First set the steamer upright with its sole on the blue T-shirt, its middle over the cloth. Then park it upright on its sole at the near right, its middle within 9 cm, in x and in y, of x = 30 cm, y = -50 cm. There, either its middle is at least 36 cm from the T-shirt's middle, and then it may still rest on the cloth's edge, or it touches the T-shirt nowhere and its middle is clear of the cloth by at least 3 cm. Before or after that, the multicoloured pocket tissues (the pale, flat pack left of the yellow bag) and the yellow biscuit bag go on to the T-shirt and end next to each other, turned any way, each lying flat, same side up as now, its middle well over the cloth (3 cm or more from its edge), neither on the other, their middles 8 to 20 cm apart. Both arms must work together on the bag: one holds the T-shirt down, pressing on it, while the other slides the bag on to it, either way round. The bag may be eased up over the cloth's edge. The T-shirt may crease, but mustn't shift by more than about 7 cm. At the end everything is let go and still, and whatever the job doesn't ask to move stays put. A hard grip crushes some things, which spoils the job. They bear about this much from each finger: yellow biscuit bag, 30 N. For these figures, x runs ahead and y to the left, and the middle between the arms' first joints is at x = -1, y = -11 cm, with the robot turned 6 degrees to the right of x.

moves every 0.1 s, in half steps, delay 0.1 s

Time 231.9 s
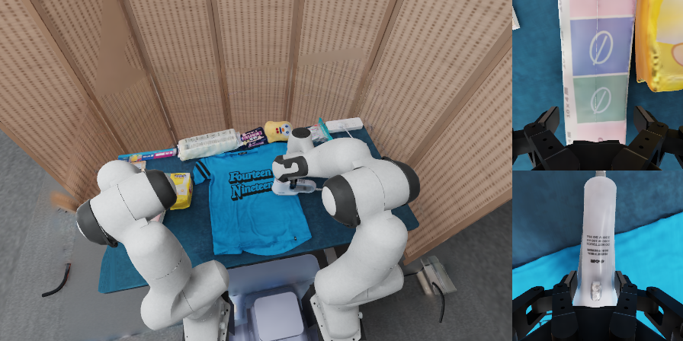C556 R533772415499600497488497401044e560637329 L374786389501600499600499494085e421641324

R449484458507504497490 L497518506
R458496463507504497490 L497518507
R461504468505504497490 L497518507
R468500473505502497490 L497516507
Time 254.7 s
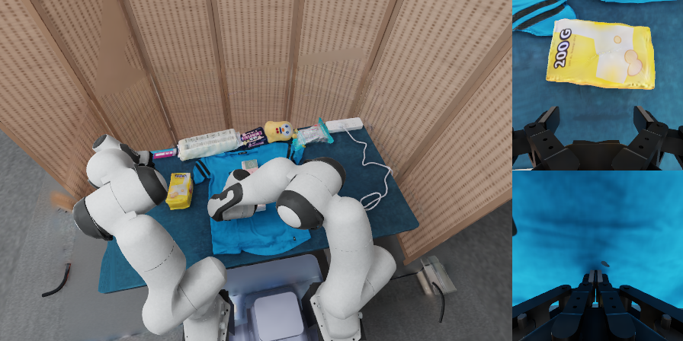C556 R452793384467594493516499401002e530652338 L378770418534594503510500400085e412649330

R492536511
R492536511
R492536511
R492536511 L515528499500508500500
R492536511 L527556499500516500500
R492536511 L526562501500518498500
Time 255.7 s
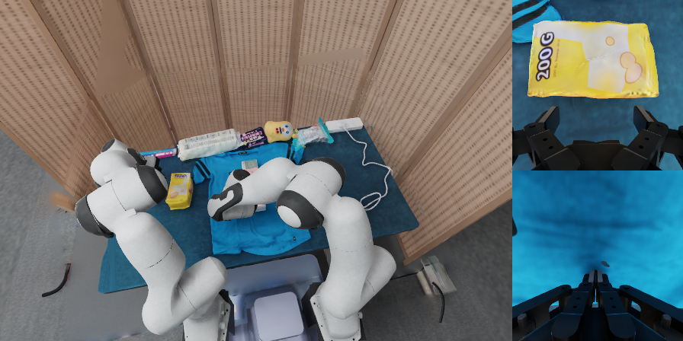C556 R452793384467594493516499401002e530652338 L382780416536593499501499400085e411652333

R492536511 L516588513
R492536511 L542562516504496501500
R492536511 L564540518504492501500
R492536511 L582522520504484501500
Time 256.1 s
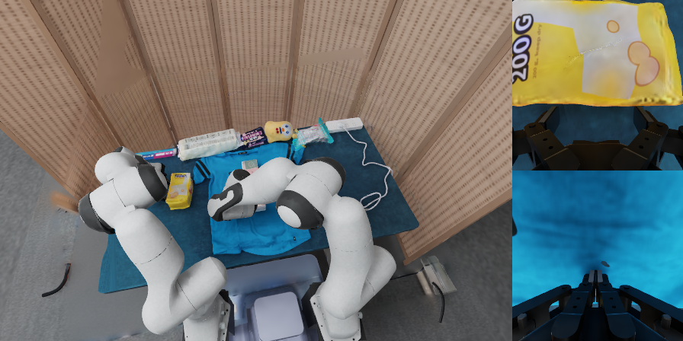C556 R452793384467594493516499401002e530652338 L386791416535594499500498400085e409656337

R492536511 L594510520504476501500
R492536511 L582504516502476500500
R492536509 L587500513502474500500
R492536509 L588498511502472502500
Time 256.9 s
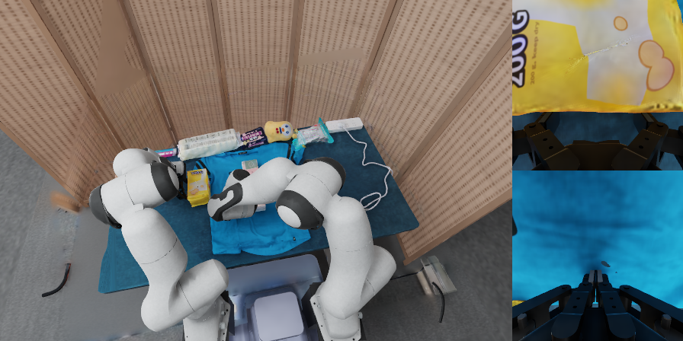C556 R452793384467594493516499401002e530652338 L410793419535594503513499401085e417653338

R492536509 L577500515504488501500
R492536509 L580500516502490500500
R492536509 L570500516502490500500
R492536509 L576500519502490500500
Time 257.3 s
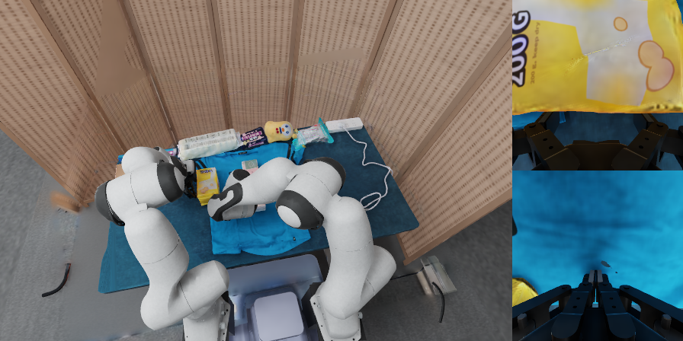C556 R452793384467594493516499401002e530652338 L421793421535594504514499401085e421651339

R492536509 L574500518502490502500
R492536509 L570500518502490502500
R492536509 L564500517502490500500
R492536509 L552498514502492500500
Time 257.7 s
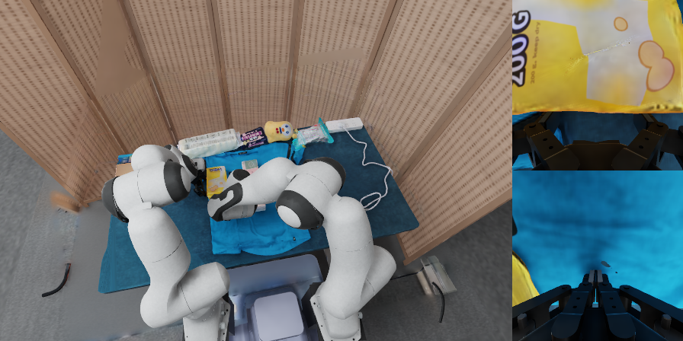C556 R452793384467594493516499401002e530652338 L431793423535594504514499401085e425651340

R492536509 L540498512504490501500
R492536509 L532498512504490501500
R492536509 L526500511504490501500
R492536509 L525500509502490500500
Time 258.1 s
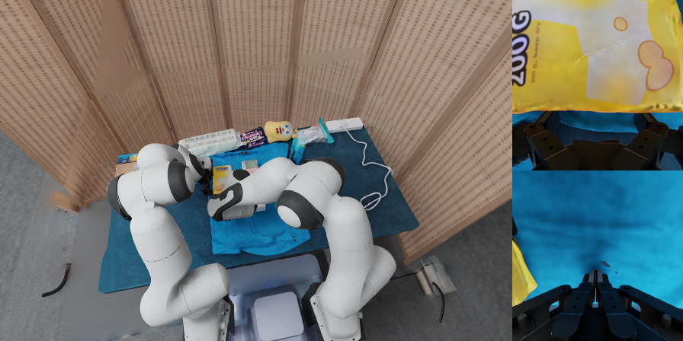C556 R452793384467594493516499401002e530652338 L439792424535594504514499401085e427651341

R492536509 L523498509502490500500
R492536509 L522498510502490500500
R492536509 L522498510502490500500
R492536509 L518498510502490500500
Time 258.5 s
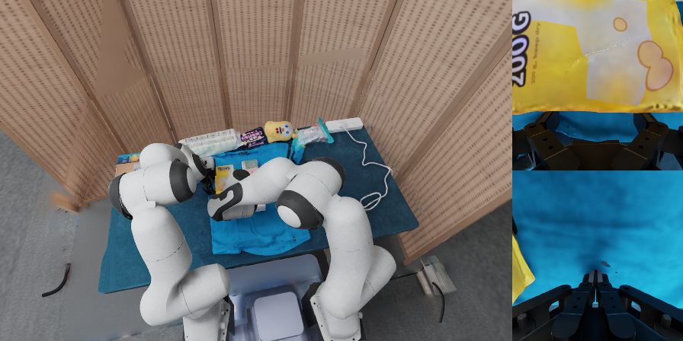C556 R452793384467594493516499401002e530652338 L442792425534594503514499401085e428651341

R492536509 L513500509504490501500
R492536509 L508500510504490501500
R492536509 L504500509502490500500
R492536509 L505500507502490498500
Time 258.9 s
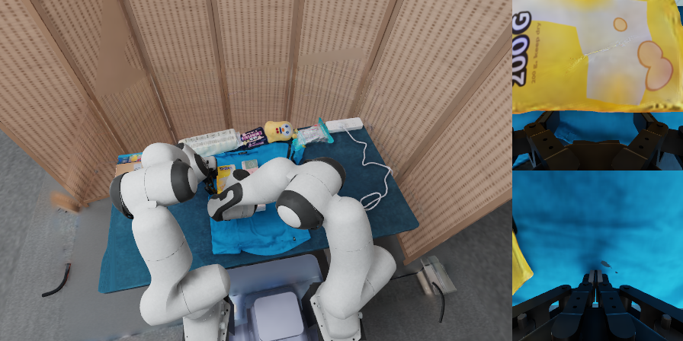C556 R452793384467594493516499401002e530652338 L443792425534594504514499401085e429651341

R492536509 L505500507502490498500
R492536509 L503500507502492500500
R492536509 L503500505
R492536509
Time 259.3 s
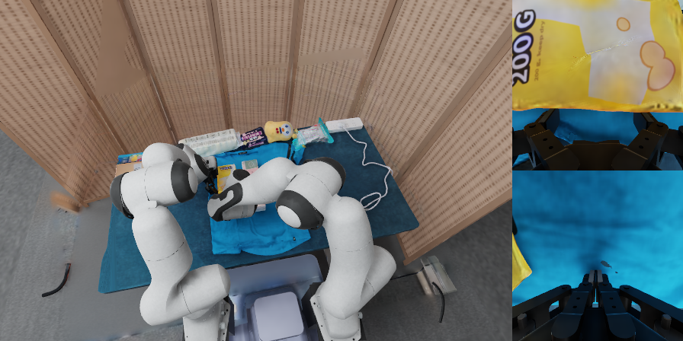C556 R452793384467594493516499401002e530652338 L443792426534594506517499402085e429651341

R492536509
R492536509
R492536509 L496500499
R492536509 L496500499
R492536509 L496500499
R492536509
R492536509
R492536509
R492536509
R492536509
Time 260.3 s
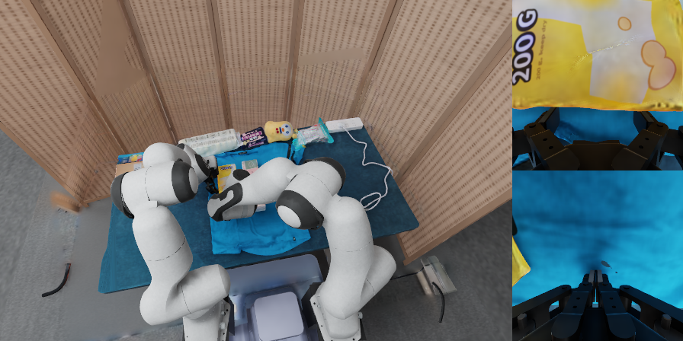C556 R452793384467594493516499401002e530652337 L443792426534594506519500402085e430651341

R492536509
R495506505 L487484495
R496474501 L473468493
R500450500502496502526 L463442491
R502428500502496502526 L460422486
R507412497502496502540 L462406485
R511406496500496500540 L465400481
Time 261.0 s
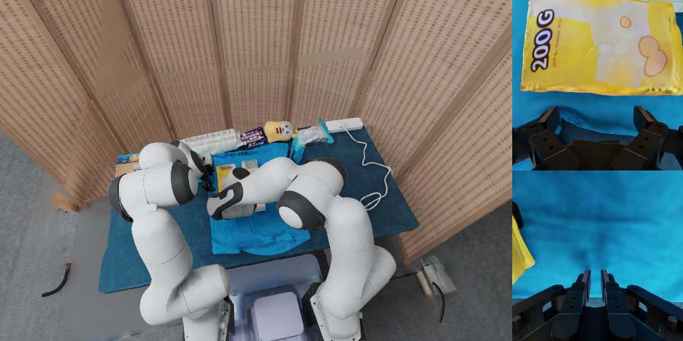C556 R451789385466594494517500401018e531650336 L439785427534594507520501402085e430648337

R519398496500498498540 L467400479
R524394494500498498540 L470402478
R528380493500498498540 L468404477
R528366491500498498535 L468406477
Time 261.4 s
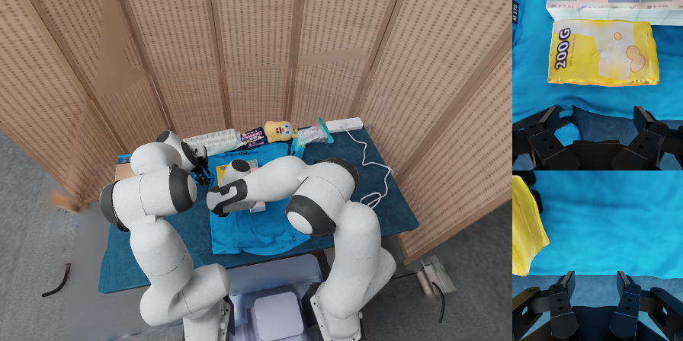C556 R451776386465594494517500402054e536644330 L435770426535593508519501402085e432641328

R526394491500498498526 L475436481
R525430488500500498517 L483466484
R521466488501500496508 L489492486
R521490488 L492508486494502501500
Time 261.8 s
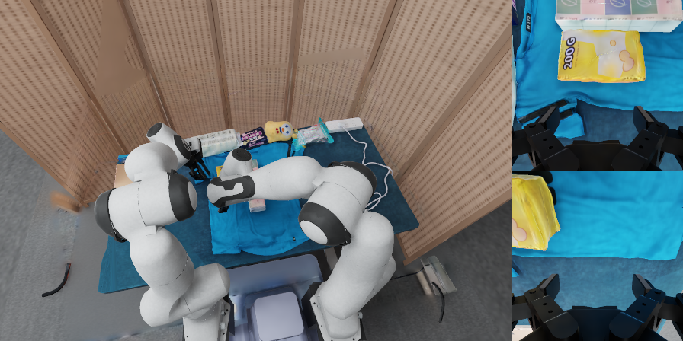C556 R452762386465593494517500401085e542639323 L432759425535593509519502402085e434638322

R516496489 L492512488494502501500
R514494492 L491508492
R509490496 L494504499
R507488497 L499502504
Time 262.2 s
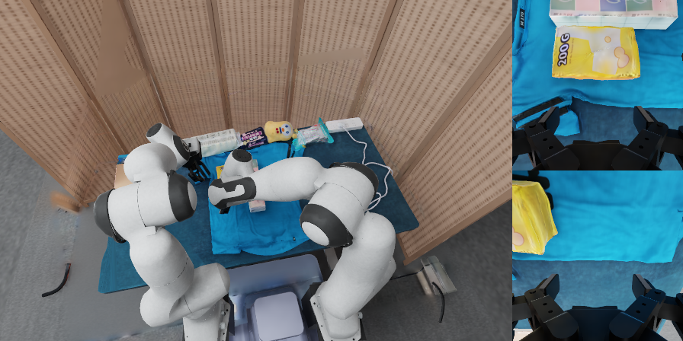C556 R454763385466594494517500402085e542638322 L431759423534594507519500402085e433638321

R502490498 L503502507
R502494498 L503502507
L503500507
L499500506
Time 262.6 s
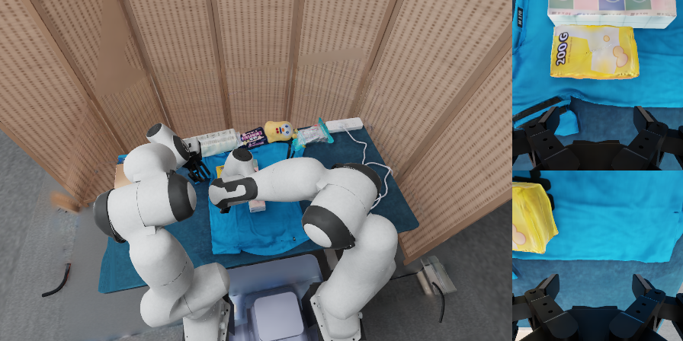C556 R454761385467594494518500402085e543638321 L431760423534594506518499402085e433638322

L498498508
L499498506
L499500504
hold
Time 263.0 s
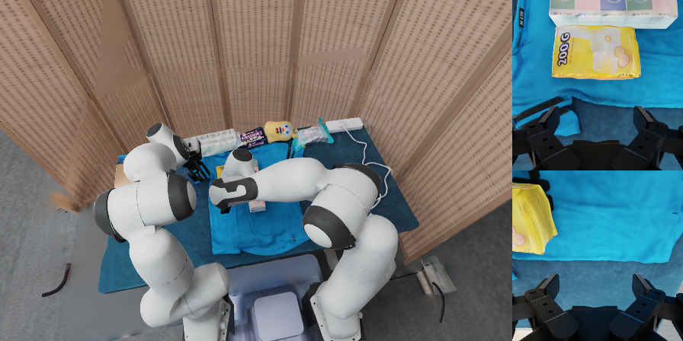C556 R455761384467594494518500402085e543637321 L431760424534594506518500402085e433638322

hold
hold
hold
hold
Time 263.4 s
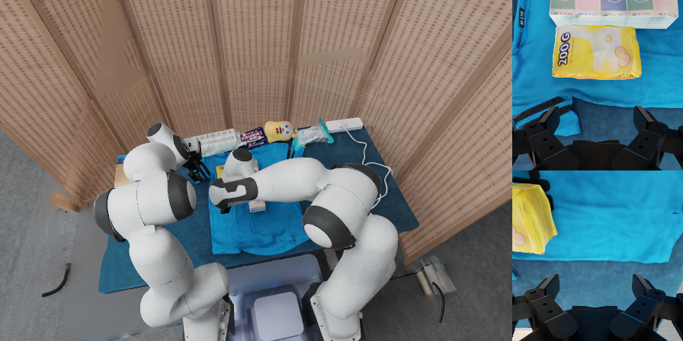C556 R455761384467594494518500402085e543637321 L431760424534594506518500402085e433638322

hold
hold
hold
hold
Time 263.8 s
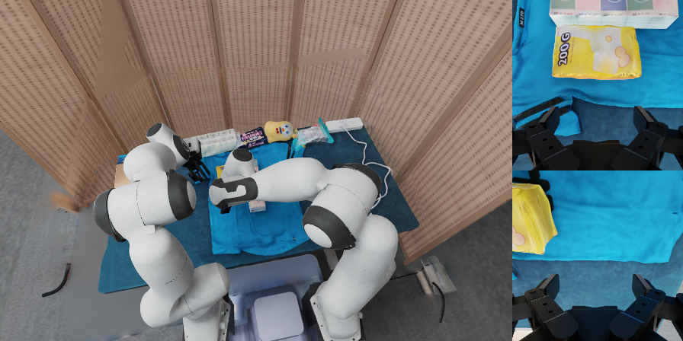C556 R455761384467594494518500402085e543638321 L431760424534594506518500402085e433638322

hold
hold
hold
hold
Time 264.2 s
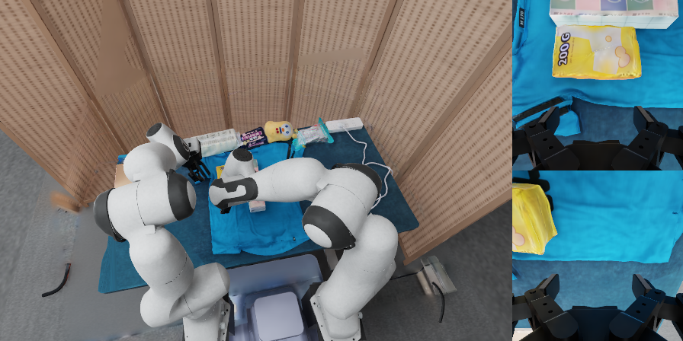C556 R455761384467594494518500402085e543638321 L431760424534594506518500402085e433638322

hold
R498498502
R497498504
done
